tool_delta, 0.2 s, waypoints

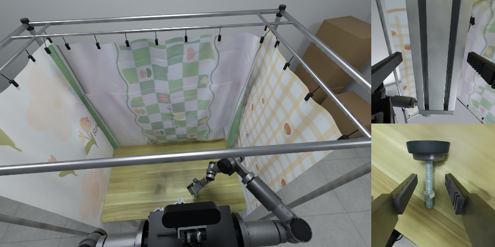R 40 1234 378, -26 96 10, 77 14 62, 35. L -52 1084 209, 83 0 56, -56 0 83, 83. Camera 1294, -2 79 62, 100 2 0

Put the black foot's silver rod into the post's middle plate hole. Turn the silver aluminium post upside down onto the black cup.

R498500539500499500499 L499501531499500500499
